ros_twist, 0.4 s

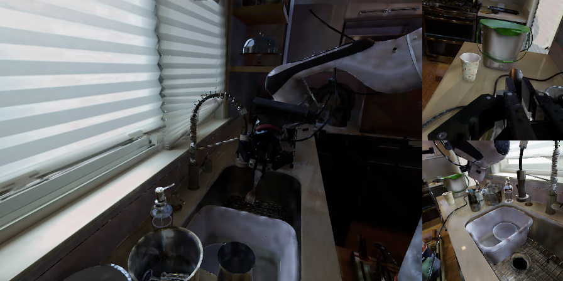R 394 117 312, -11 97 -22, 98 14 13, 15. Camera 311 525 529, 42 -84 -34, -89 -45 1

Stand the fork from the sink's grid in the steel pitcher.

twist: {linear: {x: 0.005, y: 0.119, z: 0.037}, angular: {x: 0.27, y: 0.14, z: -0.03}}
gripper: {position: 0.000}
